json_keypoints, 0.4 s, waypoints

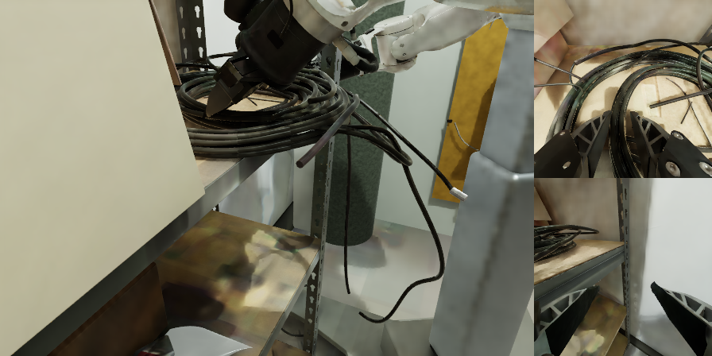R 362 -230 -34, 96 1 -29, -1 -100 -4, 78. L 488 115 23, 60 -37 -71, -52 -86 1, 27. Camera 471 585 170, -8 -88 -46, -100 9 -1
{"right": {"points": [247.1, -230.6, 1.0, 362.3, -180.9, -31.6, 361.7, -279.0, -35.5]}, "left": {"points": [415.6, 159.5, 107.5, 475.9, 95.2, 22.8, 500.1, 135.2, 22.5]}}

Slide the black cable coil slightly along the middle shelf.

{"left": {"points": [437.1, 153.9, 107.4, 500.2, 95.8, 22.8, 512.0, 112.1, 22.9]}}
